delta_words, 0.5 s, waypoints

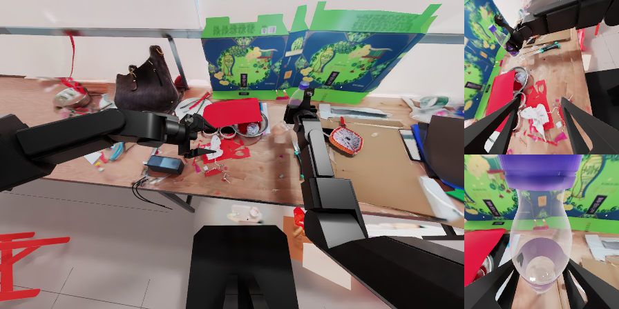R 261 451 493, 6 34 94, 100 0 -7, 60. L -69 362 262, 78 58 22, 1 34 -94, 68. Base. Camera 566, -2 86 50, 100 2 0

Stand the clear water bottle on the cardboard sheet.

R right 1 up 21 near 6 tipnear 3 close 41 L right 0 tipaway 0 B500500500
